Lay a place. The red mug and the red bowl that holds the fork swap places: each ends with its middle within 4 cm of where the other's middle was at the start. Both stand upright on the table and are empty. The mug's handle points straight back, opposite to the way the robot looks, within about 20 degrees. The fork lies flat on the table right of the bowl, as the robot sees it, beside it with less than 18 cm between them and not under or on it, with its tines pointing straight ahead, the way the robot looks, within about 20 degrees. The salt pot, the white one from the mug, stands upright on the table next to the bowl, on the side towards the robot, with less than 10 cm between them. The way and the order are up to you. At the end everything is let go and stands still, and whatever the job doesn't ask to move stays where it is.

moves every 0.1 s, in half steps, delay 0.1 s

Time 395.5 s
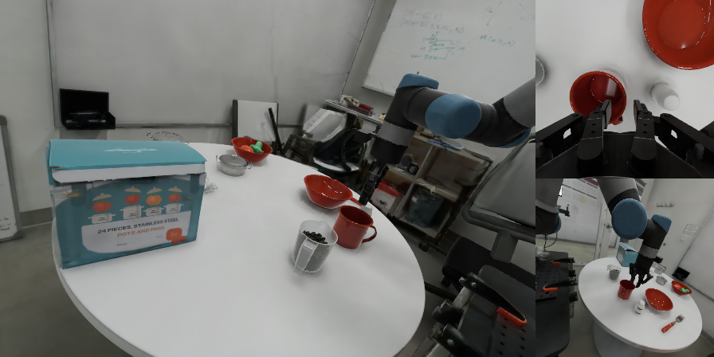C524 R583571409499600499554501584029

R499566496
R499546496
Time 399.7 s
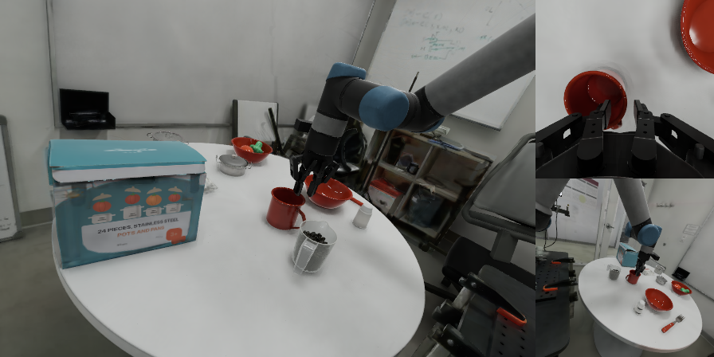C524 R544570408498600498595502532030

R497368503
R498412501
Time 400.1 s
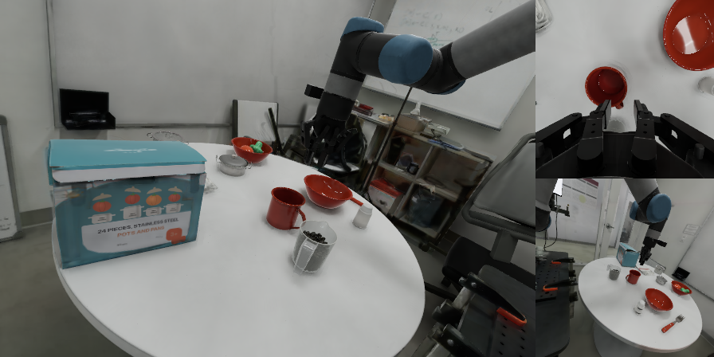C524 R543553408498600498595502532030

R498488501502500501540
R498490501502502501540
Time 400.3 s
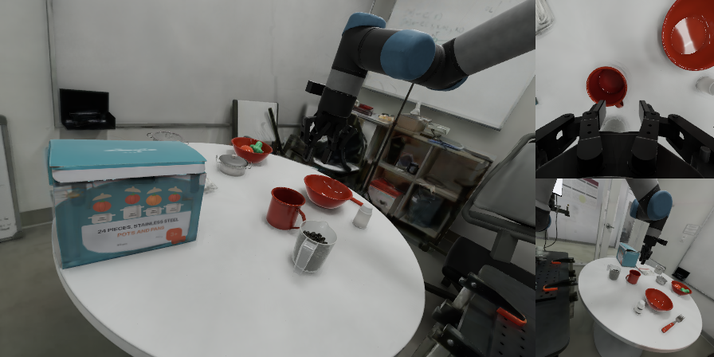C524 R543551409498600499595502532049

R498494499502502501530
R498494499500500500517
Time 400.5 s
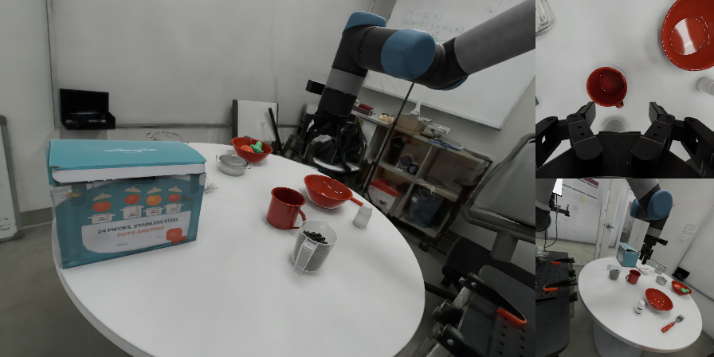C524 R543551409498600499595502531074

R499494498500500500505
R498494499
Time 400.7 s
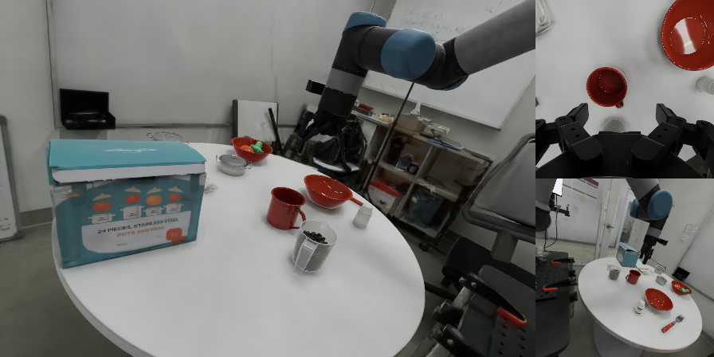C524 R543551409498600499595502531084

hold
hold
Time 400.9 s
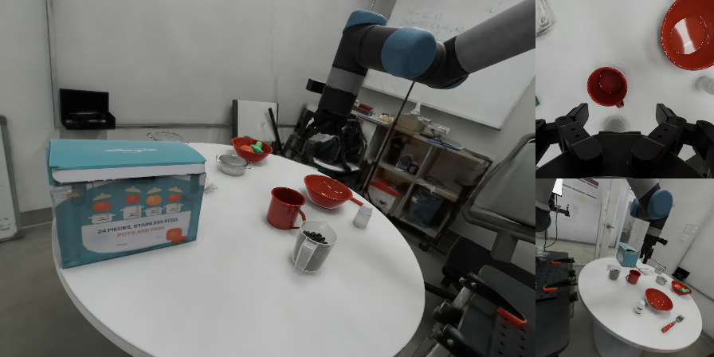C524 R543551409498600499595502531084

hold
hold
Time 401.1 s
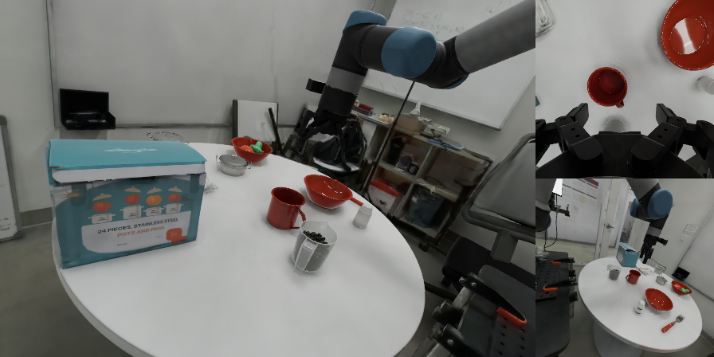C524 R543551409498600499595502531084

hold
hold
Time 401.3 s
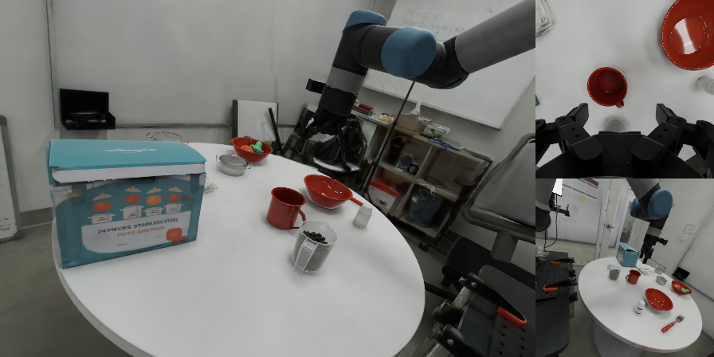C524 R543551409498600499595502531084

hold
hold
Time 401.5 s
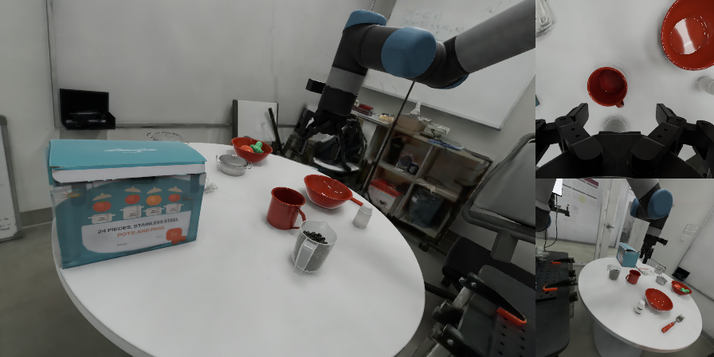C524 R543551409498600499595502531084

hold
hold
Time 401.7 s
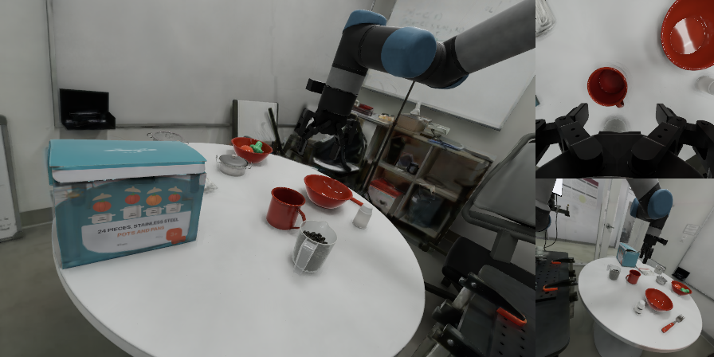C524 R543551409498600499595502531084

hold
hold
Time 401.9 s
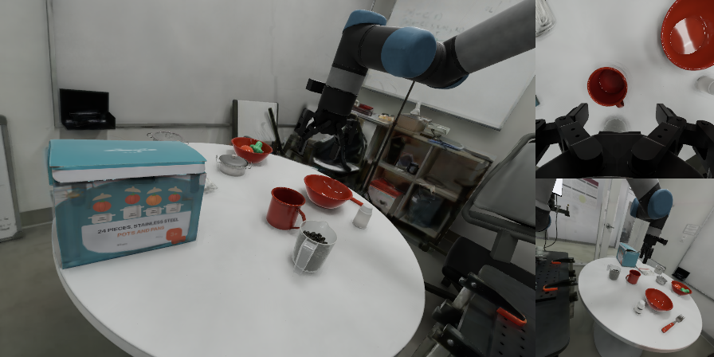C524 R543551409498600499595502531084

hold
hold
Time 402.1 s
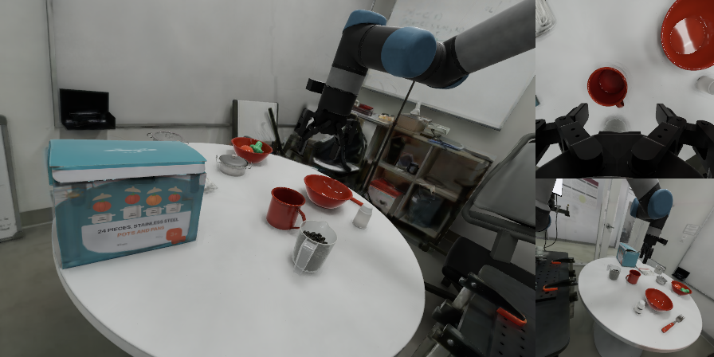C524 R543551409498600499595502531084

done
